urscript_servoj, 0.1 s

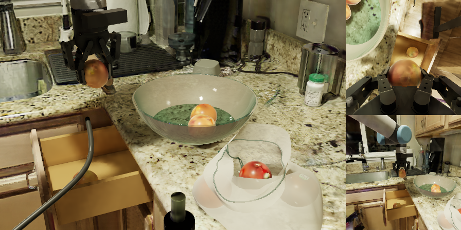R joints -172 -82 107 -115 -90 99, 491 202 148, -1 0 -100, -100 2 1, 55. Camera 80 -570 488, 57 68 -46, 77 -64 0
servoj([-3.0058, -1.4281, 1.8751, -2.0142, -1.5723, 1.7268])
rq_move(91)

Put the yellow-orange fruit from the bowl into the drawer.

servoj([-2.9199, -1.2378, 1.9397, -2.2689, -1.5716, 1.9438])
rq_move(159)
